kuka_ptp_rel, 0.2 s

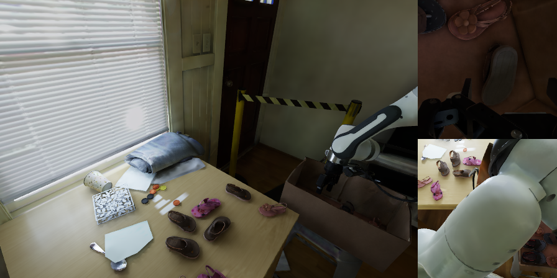R joints -43 49 19 -115 -9 149 -18, 493 -161 33, -11 26 -96, 4 97 25, 88. Camera 176 702 754, 73 -45 -52, -51 -86 3

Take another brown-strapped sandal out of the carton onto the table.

PTP_REL {A1 0.22, A2 1.19, A3 -0.18, A4 1.43, A5 0.11, A6 -1.14, A7 0.27}
